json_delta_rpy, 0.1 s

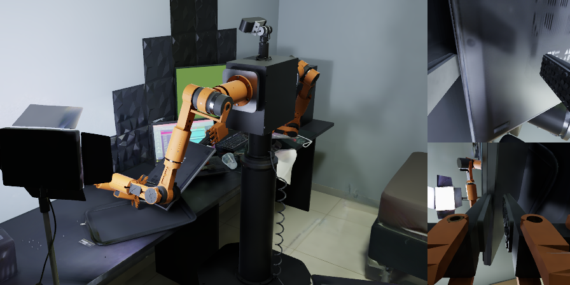R 328 -17 213, 3 97 -23, -1 -23 -97, 12. L 375 291 60, -13 -86 -49, -4 -49 87, 73. Camera -800 1445 897, 55 -76 -34, -81 -59 0

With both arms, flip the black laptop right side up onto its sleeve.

{"right": {"position": {"x": 1.5, "y": -3.5, "z": 4.7}, "rotation": {"roll": 0.9, "pitch": 0.1, "yaw": 0.4}, "grip": 0.19}, "left": {"position": {"x": -1.5, "y": -6.2, "z": 0.2}, "rotation": {"roll": -0.3, "pitch": 0.0, "yaw": 0.7}}}
